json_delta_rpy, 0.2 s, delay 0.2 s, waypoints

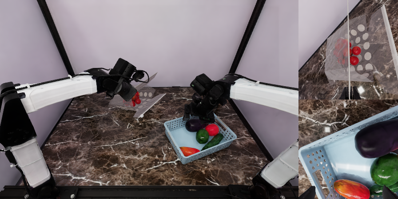R 275 -192 146, 21 22 -95, -2 -97 -23, 86. L 391 112 235, 73 -14 -67, -54 -71 -45, 1. Camera -180 8 658, 77 1 -64, 0 -100 -1

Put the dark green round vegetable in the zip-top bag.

{"right": {"position": {"x": -16.3, "y": -45.3, "z": -17.5}, "rotation": {"roll": -10.1, "pitch": -1.9, "yaw": -0.8}, "grip": 0.92}, "left": {"position": {"x": 0.6, "y": 0.1, "z": 2.4}, "rotation": {"roll": -0.4, "pitch": -0.5, "yaw": -0.2}, "grip": 0.00}}
